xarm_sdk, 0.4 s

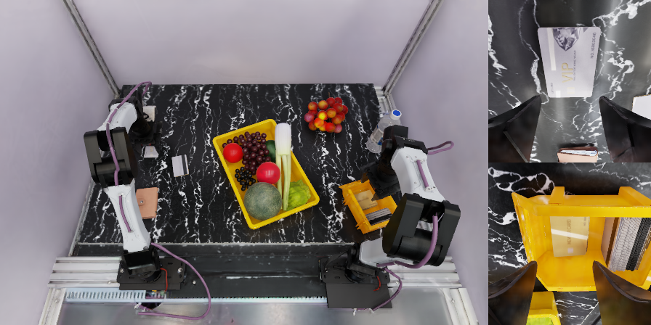R 233 -378 97, 7 -23 -97, -95 -31 1, 61. L 430 381 27, 17 0 -99, 0 -100 0, 65. Camera -172 14 963, 50 1 -86, 0 -100 -1
right.set_servo_cartesian([233.3, -377.5, 97.5, 179.5, -14.1, -71.7])
right.set_gripper_position(589)
left.set_servo_cartesian([429.9, 380.8, 27.3, -179.9, -9.7, -0.3])
left.set_gripper_position(631)

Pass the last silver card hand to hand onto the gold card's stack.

right.set_servo_cartesian([229.8, -376.9, 125.3, 179.2, -13.9, -71.6])
right.set_gripper_position(600)
left.set_servo_cartesian([429.6, 380.5, 27.0, -179.9, -9.6, -0.3])
left.set_gripper_position(639)
